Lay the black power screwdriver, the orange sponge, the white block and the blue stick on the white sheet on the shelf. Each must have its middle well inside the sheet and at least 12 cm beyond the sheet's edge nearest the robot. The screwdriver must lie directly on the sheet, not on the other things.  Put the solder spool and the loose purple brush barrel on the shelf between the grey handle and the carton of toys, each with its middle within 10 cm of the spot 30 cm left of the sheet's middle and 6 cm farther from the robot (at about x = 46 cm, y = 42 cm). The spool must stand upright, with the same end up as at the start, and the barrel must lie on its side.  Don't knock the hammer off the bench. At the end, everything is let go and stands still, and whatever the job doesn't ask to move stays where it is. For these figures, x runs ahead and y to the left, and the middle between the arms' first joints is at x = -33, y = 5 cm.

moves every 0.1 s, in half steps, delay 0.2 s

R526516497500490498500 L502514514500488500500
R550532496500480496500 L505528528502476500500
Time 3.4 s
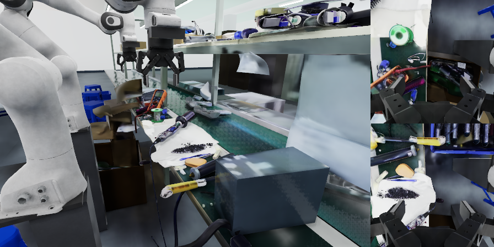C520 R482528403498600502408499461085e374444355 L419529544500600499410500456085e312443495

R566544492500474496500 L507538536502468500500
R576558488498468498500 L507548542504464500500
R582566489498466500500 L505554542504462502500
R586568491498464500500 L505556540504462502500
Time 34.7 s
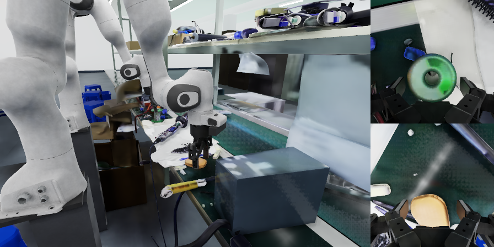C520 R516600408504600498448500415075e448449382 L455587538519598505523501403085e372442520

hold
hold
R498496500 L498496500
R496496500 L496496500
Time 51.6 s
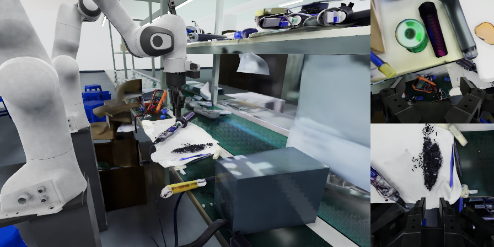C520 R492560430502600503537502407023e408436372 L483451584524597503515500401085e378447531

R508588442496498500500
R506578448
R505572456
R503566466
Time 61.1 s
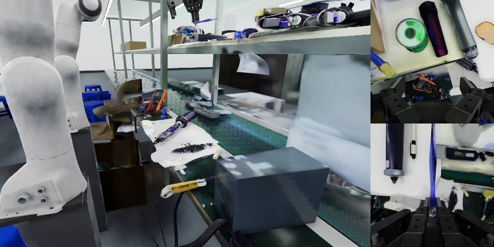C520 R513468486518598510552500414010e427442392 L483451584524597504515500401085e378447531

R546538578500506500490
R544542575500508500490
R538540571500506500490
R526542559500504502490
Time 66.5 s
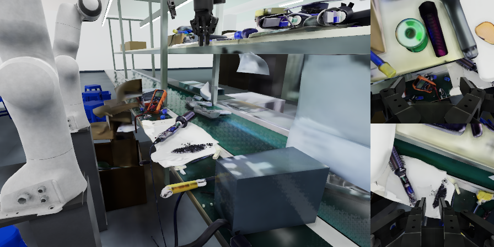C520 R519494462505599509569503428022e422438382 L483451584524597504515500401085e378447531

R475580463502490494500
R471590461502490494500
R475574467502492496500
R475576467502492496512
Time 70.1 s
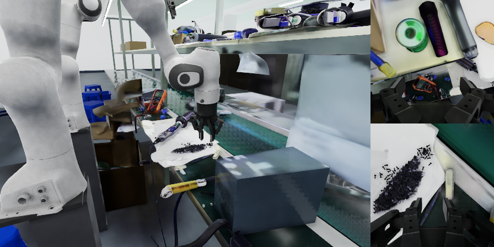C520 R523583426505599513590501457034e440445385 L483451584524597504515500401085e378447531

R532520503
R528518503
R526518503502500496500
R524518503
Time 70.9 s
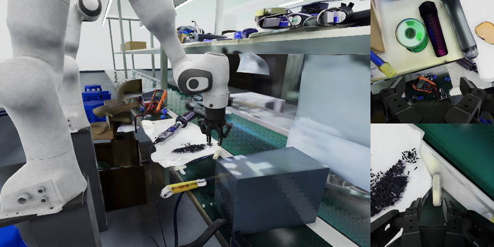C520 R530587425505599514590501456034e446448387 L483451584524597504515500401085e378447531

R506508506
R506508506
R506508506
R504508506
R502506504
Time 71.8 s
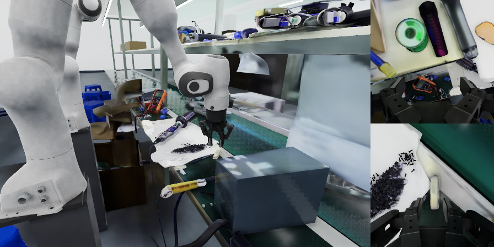C520 R531588426507599514590500457034e448449387 L483451584524597504515500401085e378447531

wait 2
R506514508504498498500
R510528514506498498500
R513538518506498498500
R513542516506498498500
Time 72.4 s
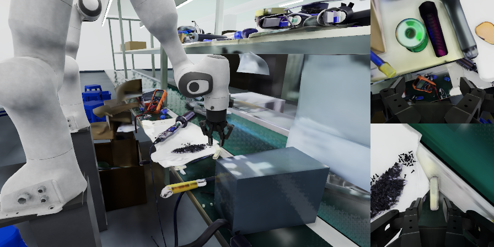C520 R532588427507598516590500457034e448450387 L483451584524597504515500401085e378447531

R515540517
R512530512
R510524508
R508520506
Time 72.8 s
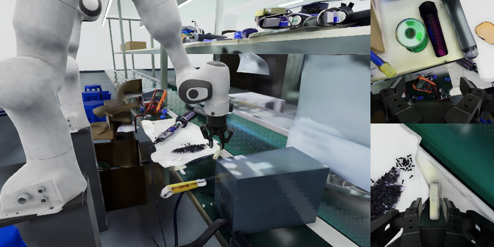C520 R533593429508598519591500458034e452453388 L483451584524597504515500401085e378447531

R506520506
R506520506
R506522506
R506518504
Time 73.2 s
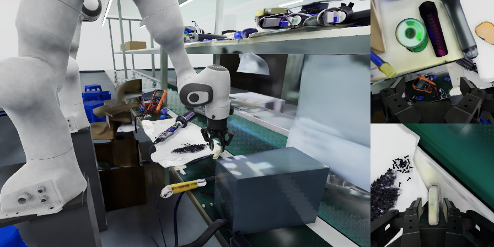C520 R534596430508598519591500458034e455455388 L483451584524597504515500401085e378447531

R504512502
R504506502
R504504502
hold
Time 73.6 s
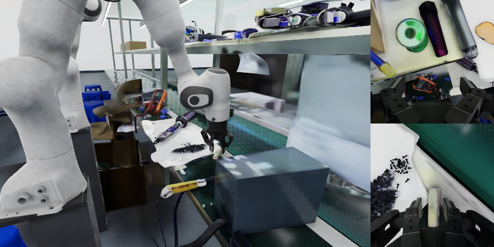C520 R534598430508598519591501458034e456456389 L483451584524597504515500401085e378447531

hold
hold
hold
hold
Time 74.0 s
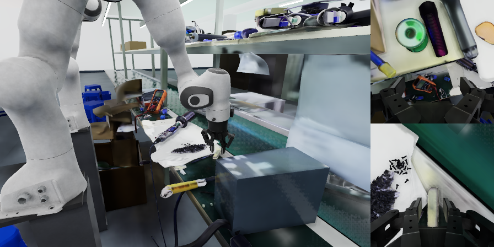C520 R534599430508598519591501458034e456456389 L483451584524597504515500401085e378447531

hold
hold
hold
R498498500500500498466
R498498500500500500466
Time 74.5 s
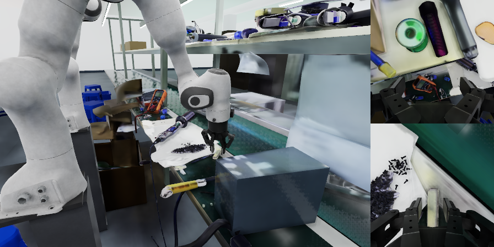C520 R535599430508598519591501458034e457456389 L483451584524597504515500401085e378447531

R498500498500500500469
R496500498500500500478
R496500498500500500483
R496500498500500500483
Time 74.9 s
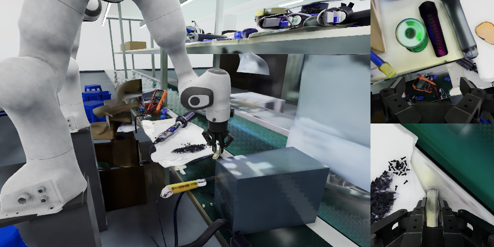C520 R535599431509598519591500458017e456456389 L483451584524597504515500401085e378447531

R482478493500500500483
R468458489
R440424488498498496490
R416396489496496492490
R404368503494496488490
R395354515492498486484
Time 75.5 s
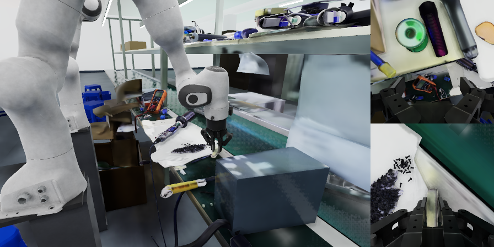C520 R532595430509598519591500459016e453453388 L483451584524597504515500401085e378447531

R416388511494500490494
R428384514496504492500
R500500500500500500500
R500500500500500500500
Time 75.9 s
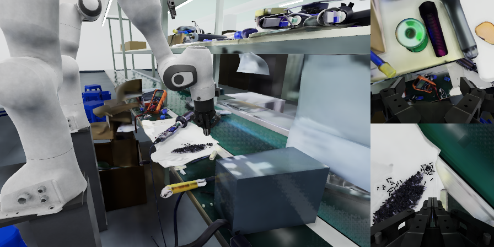C520 R522578434516597519592493461001e437444385 L483451584524597504515500401085e378447531

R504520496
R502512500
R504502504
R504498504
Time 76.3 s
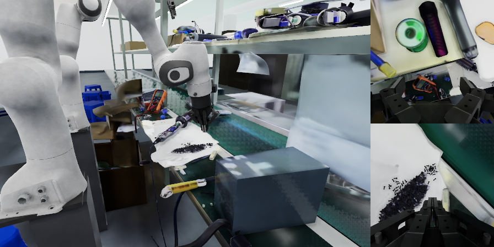C520 R521576434516597519592492461001e434442384 L483451584524597504515500401085e378447531

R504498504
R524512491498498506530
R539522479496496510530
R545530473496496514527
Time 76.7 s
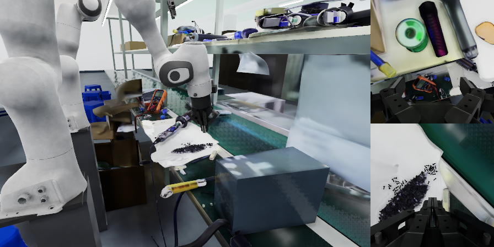C520 R521576434516597519592492462003e434442384 L483451584524597504515500401085e378447531

R541540475496496514518
R533540481498498514510
R522538487498498512500
R516532491498498512500
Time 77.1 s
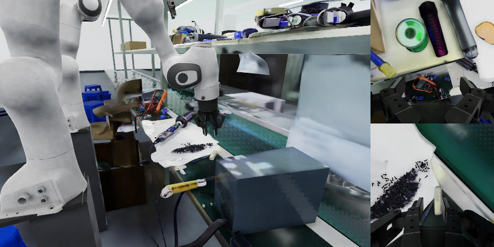C520 R527580431513598517593494463030e439444385 L483451584524597504515500401085e378447531

R512526492498498510500
R510520492500498508500
R508518492500498508500
R508516490500498508500
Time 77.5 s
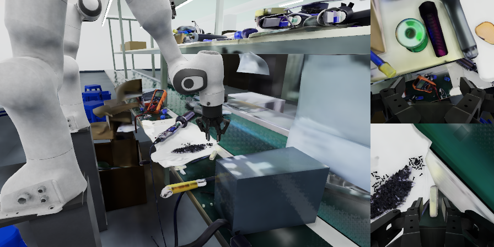C520 R529585429510598517593496464031e444447386 L483451584524597504515500401085e378447531

R506516492500500508500
R504510494500500508500
R500506498500500508500
R498502498500500508500
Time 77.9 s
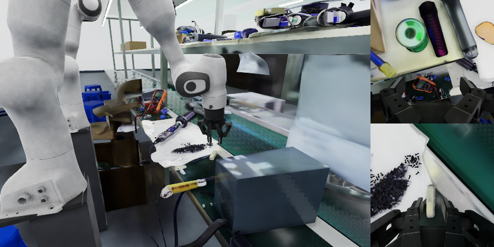C520 R531587428509598516593497464031e447449387 L483451584524597504515500401085e378447531

R498500498500500506500
R498500498500500506500
R498500498500500506500
hold
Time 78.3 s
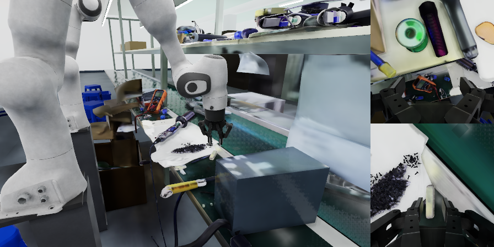C520 R531588428509598516593498464031e448449387 L483451584524597504515500401085e378447531

hold
hold
hold
hold
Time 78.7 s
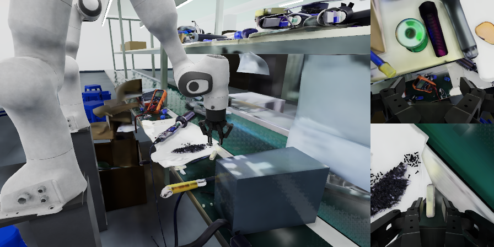C520 R531588428506598516593500464031e448449387 L483451584524597504515500401085e378447531

hold
hold
hold
hold
hold
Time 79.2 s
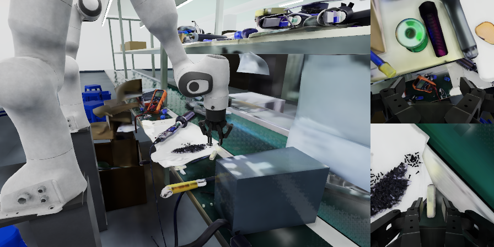C520 R531588428506598516593500464031e448450387 L483451584524597504515500401085e378447531

R502516504
R502532508
R504542512502500498500
R508544514
R512540512
R514528508502502494500
R512522508502502494500
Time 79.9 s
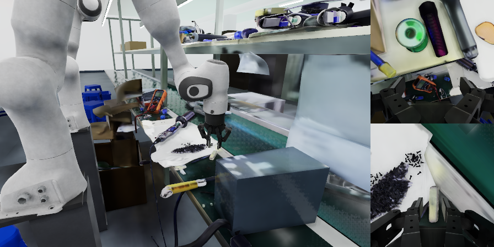C520 R530593429504599516594502465031e451452387 L483451584524597504515500401085e378447531

R512518506502502494500
R510518506502502496500
R510520504
R510522504502502496500
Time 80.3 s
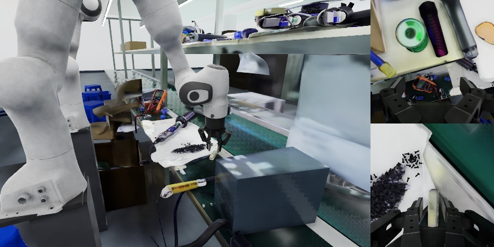C520 R530596430505599516594501465031e454454388 L483451584524597504515500401085e378447531

R510516504502504494500
R510512504502504494500
R508506504502502494500
R508502504502502494500
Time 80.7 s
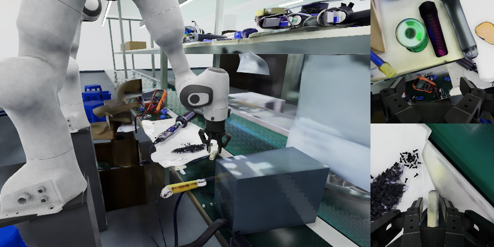C520 R531599430504599517594502465031e455455389 L483451584524597504515500401085e378447531

R508500502502502494500
R508500502
R504502500
hold
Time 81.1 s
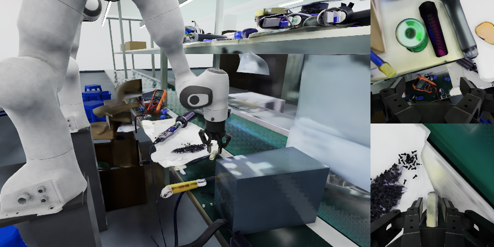C520 R531599430506598517593501464031e456456389 L483451584524597504515500401085e378447531

hold
hold
hold
hold
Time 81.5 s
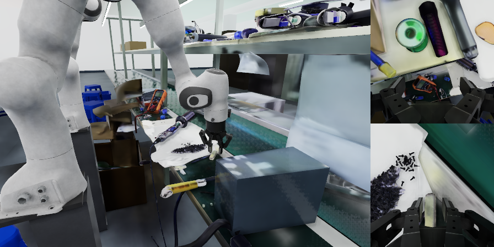C520 R532599431507598518593500464031e456456389 L483451584524597504515500401085e378447531

hold
hold
hold
hold
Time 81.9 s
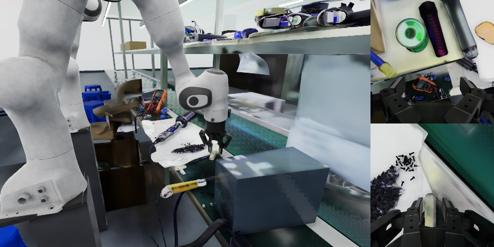C520 R532599431507598518593499464031e456456389 L483451584524597504515500401085e378447531

R496500498500500502469
R496500498500500502469
R498500498500500502472
R504500496500500500481
R502500496500500500483
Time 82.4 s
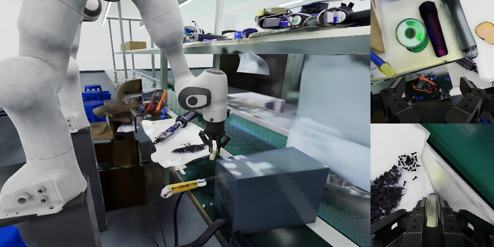C520 R531599431507598518593500464018e456456389 L483451584524597504515500401085e378447531

R502500498500500500483
R502500498500500500483
hold
hold
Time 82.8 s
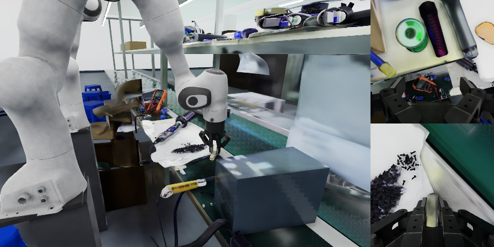C520 R532599430507598518593500464017e456455389 L483451584524597504515500401085e378447531

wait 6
R488476502
R476452499
R450416506498500498490
R422386513496502498490
R397364529494504498490
R409390521494504498490
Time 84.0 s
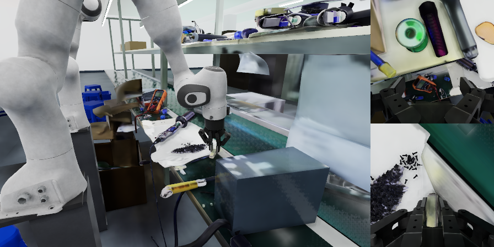C520 R530595431508598518593499464017e452453388 L483451584524597504515500401085e378447531

R403390521494504496490
R401390521494506496490
R397382529494508496490
R397368539496510496490
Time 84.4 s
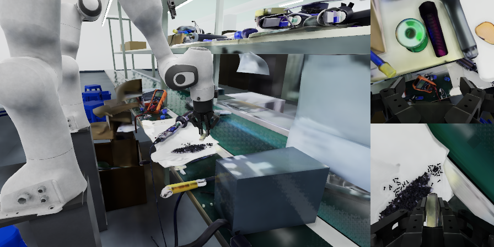C520 R519580437510598517593496464017e437444385 L483451584524597504515500401085e378447531

R399358545498512494490
R405352545498512494490
R413352543500512496490
R423350542500514496490
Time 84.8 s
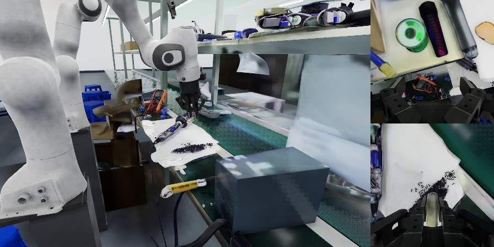C520 R507563445513598517592494461017e420438380 L483451584524597504515500401085e378447531

R433352542500514496490
R444350546502514498490
R454348551502514498490
R462348553504516500490
